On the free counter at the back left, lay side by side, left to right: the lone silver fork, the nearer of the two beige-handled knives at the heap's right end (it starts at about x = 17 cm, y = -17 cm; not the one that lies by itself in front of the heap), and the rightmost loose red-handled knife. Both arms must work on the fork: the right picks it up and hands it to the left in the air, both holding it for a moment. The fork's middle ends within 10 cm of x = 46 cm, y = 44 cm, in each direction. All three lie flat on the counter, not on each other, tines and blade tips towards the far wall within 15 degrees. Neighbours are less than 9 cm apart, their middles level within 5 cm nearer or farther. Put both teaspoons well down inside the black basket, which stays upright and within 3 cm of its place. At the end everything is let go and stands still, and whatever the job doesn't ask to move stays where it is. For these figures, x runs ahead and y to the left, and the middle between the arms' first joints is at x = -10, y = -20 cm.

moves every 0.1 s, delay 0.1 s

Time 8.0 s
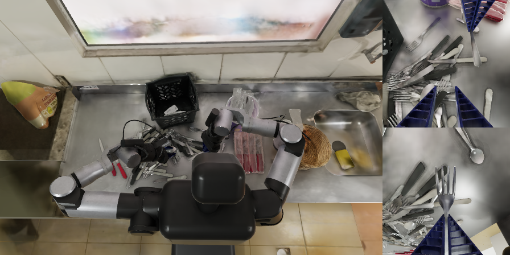C567 R508781331476596486547499412007e588706322 L472774330566570526540497408032e384698270

R488496508501518501495 L524489498501512510500
R492497505501511500495 L520490499501510508500
R497498503500505500495e499504501 L510495501501505505500
R499498501e500505500 L503497503
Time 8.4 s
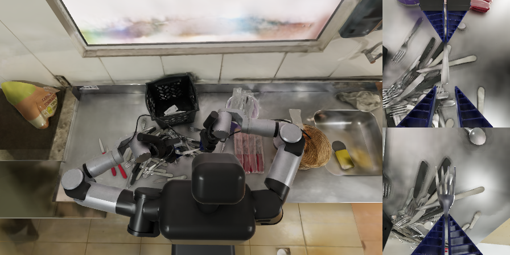C567 R504780334473596492525499403007e588705322 L480771328561578516526500403032e386711280

L499499502
L500499502
L500499502
L500499502
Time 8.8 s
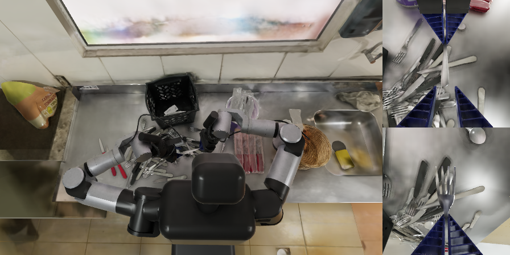C567 R504779334473596492525499403007e588706322 L481771328560578516525500403032e386712282

hold
hold
hold
hold
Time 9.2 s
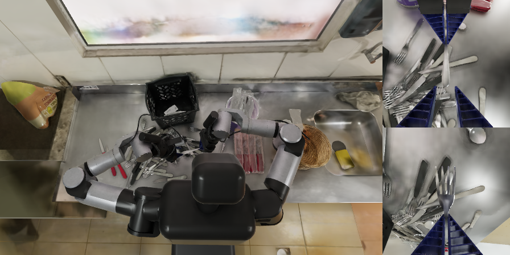C567 R504779334473596492525499403007e588706322 L481771329560579516525501403032e387713282

L505506501
L510512502
L514517502
L514519504
L513516503
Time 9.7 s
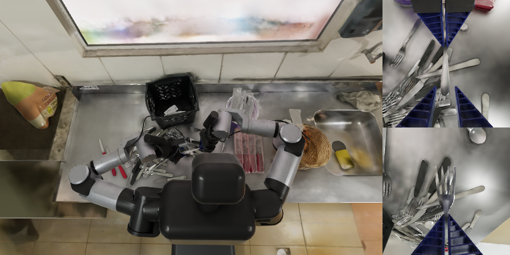C567 R504779334473596492525499403007e588706322 L485776329559579517525502403032e389719286

L510514503
L505508502500500500468
L501502501500500500468
L500500501500499500483
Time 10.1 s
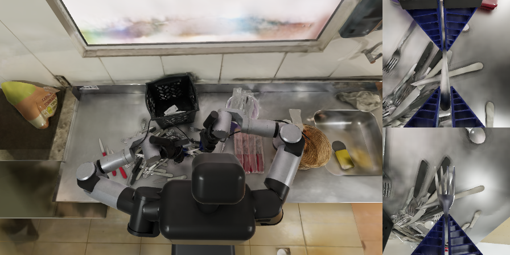C567 R504779334473596492525499403007e588706322 L489781330560579517525502403017e392725288

L500500500499500500486
L500500500500500500486
L500500500500500499486
hold
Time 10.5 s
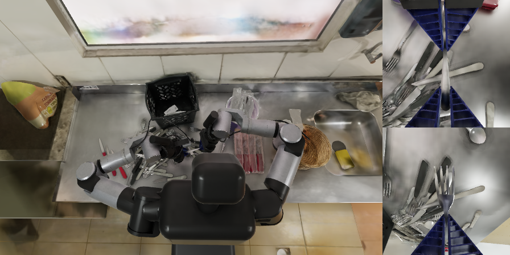C567 R504779334473596492525499403007e588706322 L489781330560579517525501403016e392725288

hold
hold
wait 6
R500500500500500500530
R500500500500500500530
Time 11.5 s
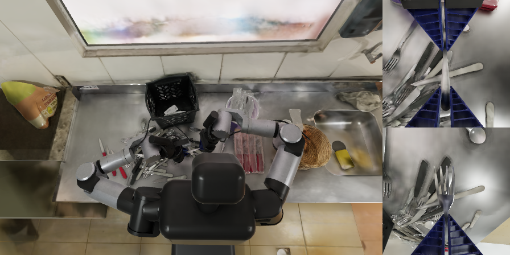C567 R504779334473596492525499403010e588706322 L489781330560578516525501403016e391725288

R500500499500500499521
hold
hold
hold
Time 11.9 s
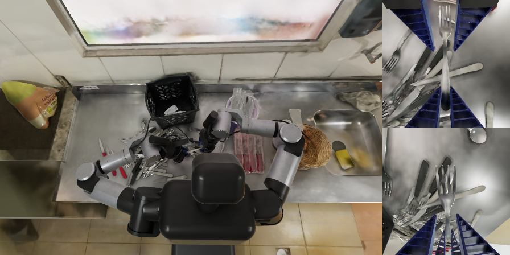C567 R504779334473596493525500403035e588705322 L489781330560578516525501403016e391725288

hold
R503491500
R505481501
R517468502501498500500
R528460499502496499500
R545470494503492497500 L490500500499497501490
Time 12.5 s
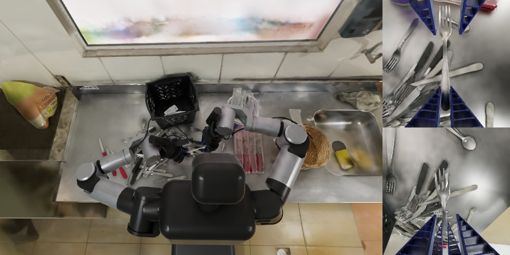C567 R509770334475596492527499404035e592701319 L489781330560578516525501403016e391724287

R557483488504488496500 L480500500498494501490
R563492485503488495500 L463500499497490501490
R563494484503488494500e538498468 L451500498497486502490
R563495483503488494500e536499464 L441500498496483503490
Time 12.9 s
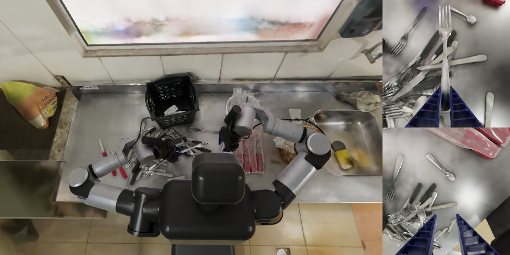C567 R533763329482598493542501409035e607694308 L477780331557579521536499407016e387715280

R562496483503488495500 L439500496495483502490
R563496484503488495500 L443501497495484503490
R564496484503488494500 L448503498496486503490
R559496485503489495500 L441504499496484504490
